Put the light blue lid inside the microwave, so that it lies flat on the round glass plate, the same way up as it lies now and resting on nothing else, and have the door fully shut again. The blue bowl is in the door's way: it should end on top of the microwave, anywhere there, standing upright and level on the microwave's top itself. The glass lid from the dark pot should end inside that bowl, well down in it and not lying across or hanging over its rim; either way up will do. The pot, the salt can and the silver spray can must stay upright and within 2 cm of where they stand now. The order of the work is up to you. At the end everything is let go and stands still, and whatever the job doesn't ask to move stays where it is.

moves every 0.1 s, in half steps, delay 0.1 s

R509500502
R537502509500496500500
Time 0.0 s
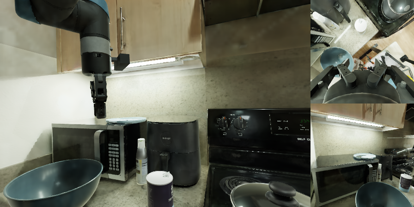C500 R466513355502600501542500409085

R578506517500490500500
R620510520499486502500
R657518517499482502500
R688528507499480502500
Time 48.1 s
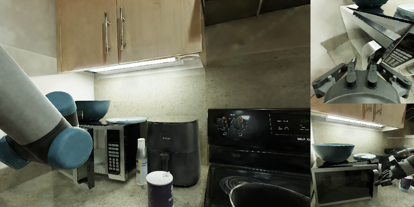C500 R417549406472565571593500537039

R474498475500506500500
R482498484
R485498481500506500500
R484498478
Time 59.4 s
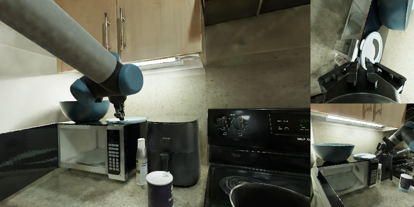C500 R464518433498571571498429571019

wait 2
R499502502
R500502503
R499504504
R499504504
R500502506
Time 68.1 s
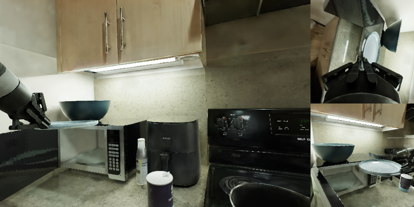C500 R415519376504563578504422563006

R490550545
R485562551497504500494
R478574553497504500494
R470584550497506500494
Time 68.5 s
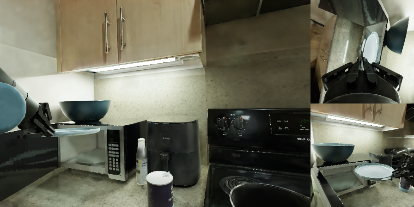C500 R413529385506564577505423564006

R462594544
R454600534500504500494
R451602523500504500494
R448602511500506500494
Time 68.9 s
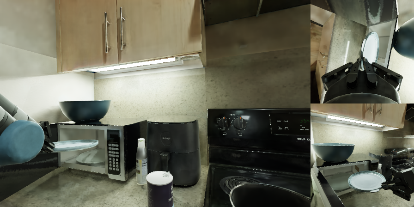C500 R405546391508564576507423564006

R448596499
R453588491501504498494
R458576485
R468564482503504500494
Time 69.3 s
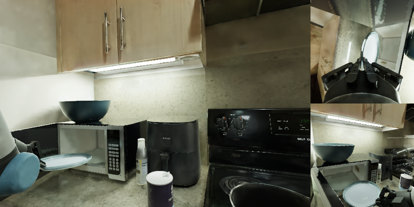C500 R397562391511564576508423563006

R475548483
R485530490
R494512495
R498504499
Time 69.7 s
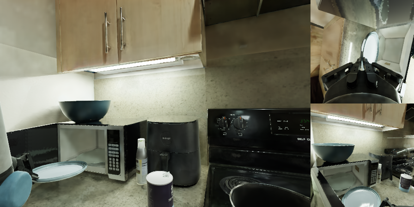C500 R394568389511563577509422563006

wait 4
R499500513
R501502548503498500494
R501504599
R509508648504496501494
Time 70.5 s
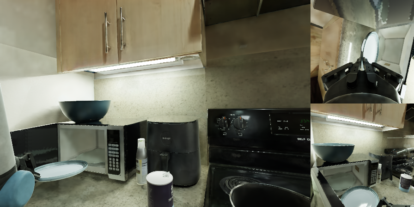C500 R393569396511562578509422562006

R519510683504496501494
R533514703506494500494
R546516709506494500494
R558516704506494500494
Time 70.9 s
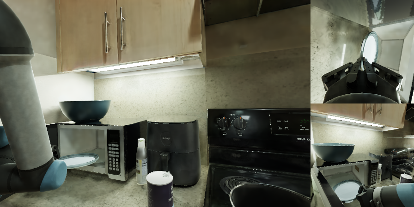C500 R398570431508560580507420559006

R566518687506496500494
R566516658507496498494
R558514622505498497494
R541510575
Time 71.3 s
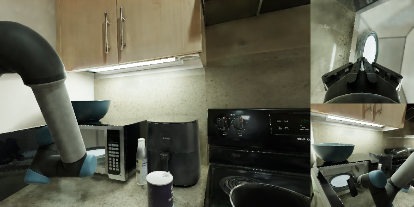C500 R409573461506556583505417556006

R518506534
R506504508
hold
hold
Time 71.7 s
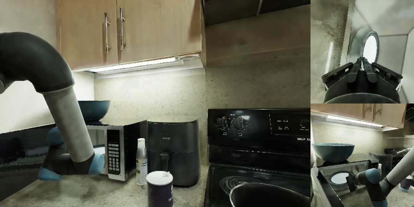C500 R412574465507556582504417556006

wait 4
R500502500
R500504500
R500506500
R500506500
R500504500
R500504500
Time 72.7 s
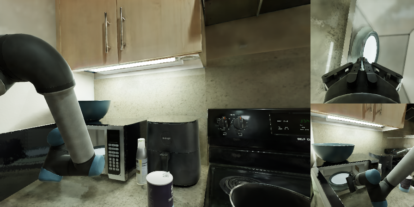C500 R412575465507556582504417556006

R500504500
R500504500
R500504500
R502504501
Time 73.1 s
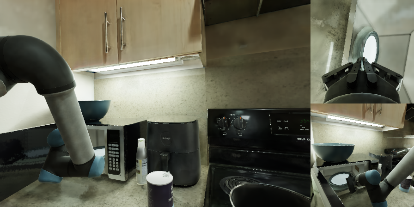C500 R412576465507556582504417556006

R502504501
R500502500
R500504500
hold
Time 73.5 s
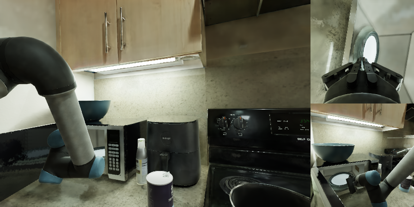C500 R412577465507556582504417556006

R500506500
R500504500
R500504500
R499504502
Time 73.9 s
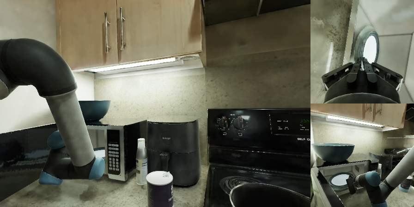C500 R412578465507556582504417556006

R499504502
R500504500
R500500500
hold
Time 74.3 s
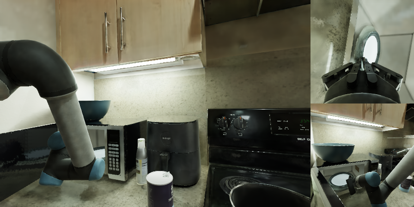C500 R412579465507556583504417556006

hold
hold
R500498500
R500494500
R500494500
R500494500
R500496500
R500496500
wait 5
R500498500500500500514
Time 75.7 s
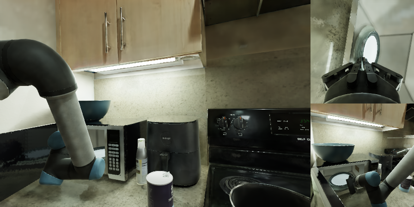C500 R412578465507556582504417556006

R500500500500500500514
R500500500500500500514
hold
hold
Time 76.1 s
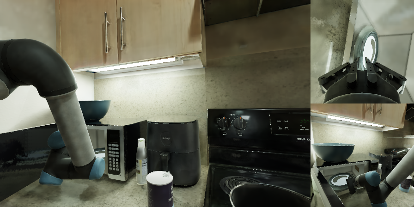C500 R412578465507556583504417556019

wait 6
R497488485
R498476469
R497466458
R497466460
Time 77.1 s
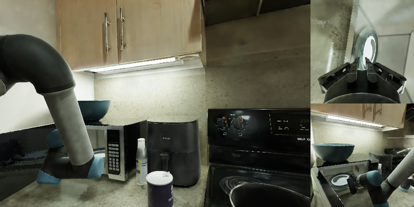C500 R412575461507556582504417556019

R495450451
R495436442
R492416427
R493410423
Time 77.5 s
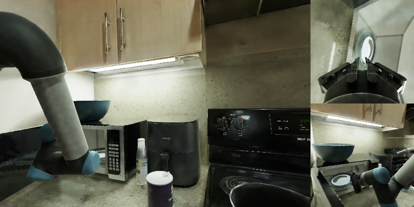C500 R411565451507556582504417556019

R493404417
R493406417
R493406417
R491406418
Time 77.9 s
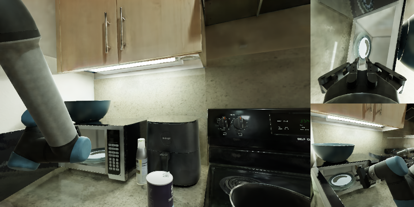C500 R410548436507556582504417556019

R491406418
R493406417
R491408416
R491408416
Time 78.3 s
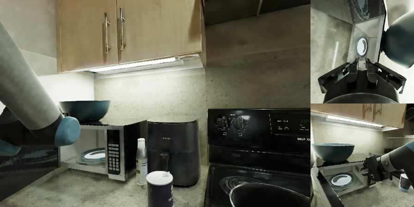C500 R408531421507556582504417556019

R493408417
R493408417
R495440448
R497474476
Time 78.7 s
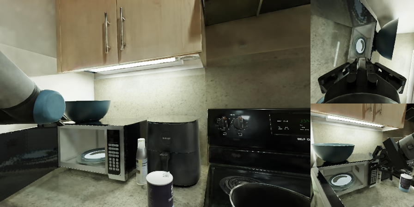C500 R407516407507556583504417556019

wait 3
R495500503499500502500
R482502511495498506500
R463506524488496514500
R443508532481494518500
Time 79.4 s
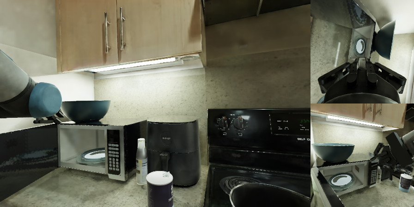C500 R404516408504559581506419558019

R422510538475494523500
R406512538469494526500
R392512536465494531500
R382512530461494533500
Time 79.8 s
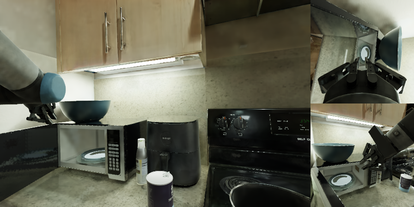C500 R389518415491572569516433572019

R372510519457496531500
R369508508453498530500
R371504496451502526500
R374502486453504523500
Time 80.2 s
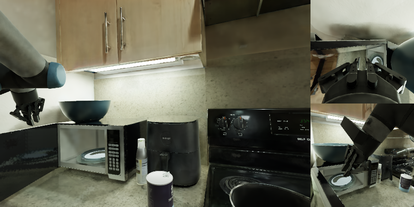C500 R366520417475585546526460588019

R381500479455504519500
R390498474457504516500
R406494471460504513500
R423494473468504509500
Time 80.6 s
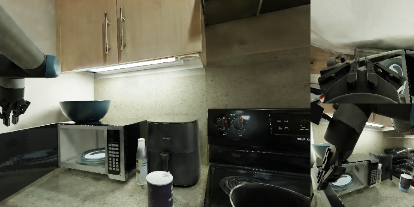C500 R346519412467592522531488594019

R443496477476504506500
R462498486485502503500
R482500493492502501500
R493500499
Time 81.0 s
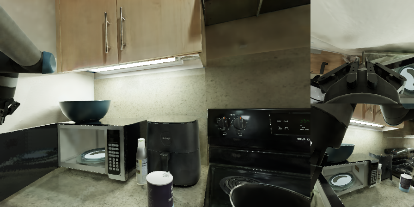C500 R339519409465593512533500594019

hold
hold
hold
R500514500
R500524500
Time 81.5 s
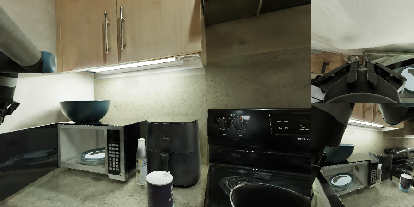C500 R339519409465593512533500594019

R501534498
R502534501
R503536500
R504536501
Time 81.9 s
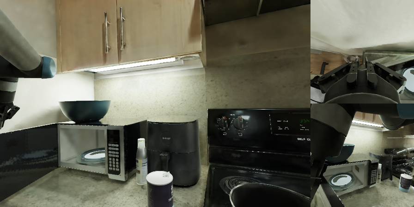C500 R339525409465593512533500594019

R504536501
R504534501
R514526499
R524518497500504500500
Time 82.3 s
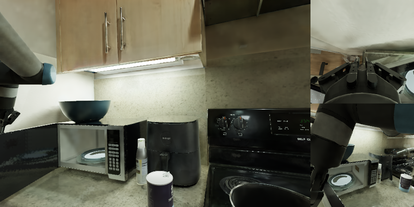C500 R340530409465593512533500594019

R532512496500506500500
R534508495502508501500
R535508496502506501500
R535506496502506501500
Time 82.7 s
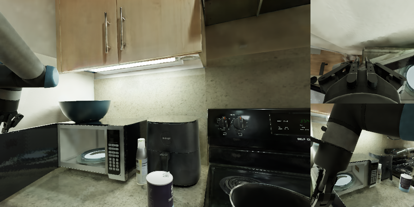C500 R345532408465593513537500593019

R535504496500510500500
R535500493500514500500
R535498493500516500500
R536496495501514498500
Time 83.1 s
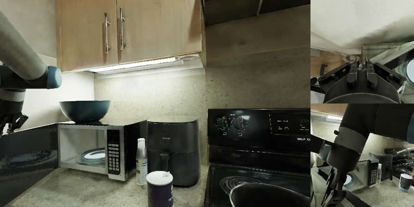C500 R351533407466593515543501590019

R536496495501514498500
R536498495501514498500
R528498495502512501500
R528498498502510501500
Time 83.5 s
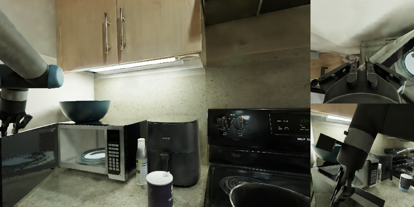C500 R357533406468593518550500586019

R530498499500512500500
R537498500500514500500
R537498500500516500500
R538498499500514500500
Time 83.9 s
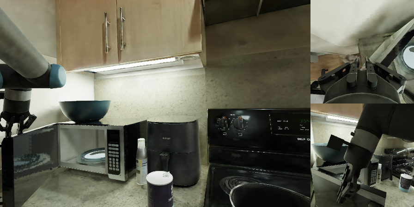C500 R362533406469593521557501582019

R535498499501514498500
R528498498501512498500
R528498501501512498500
R531498503500512500500
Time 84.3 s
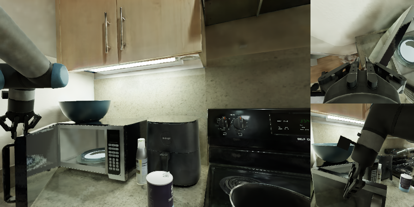C500 R367533406471593523563500578019

R537498506502514501500
R536498505502514501500
R536498505500516500500
R536498505500514500500
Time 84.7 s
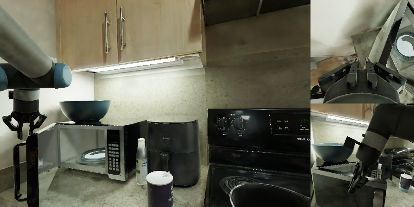C500 R373533407473593526569500572019

R529498504500512500500
R529500504501510498500
R529498506501512498500
R536498507501514498500
